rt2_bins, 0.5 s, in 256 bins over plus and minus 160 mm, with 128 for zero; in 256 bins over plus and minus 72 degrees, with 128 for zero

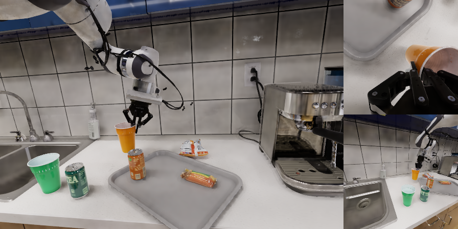R 694 -8 138, -12 27 -96, -38 88 29, 9. Camera 0 -347 395, 94 23 -26, 22 -97 -7

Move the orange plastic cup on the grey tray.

0 123 88 135 128 128 144 230
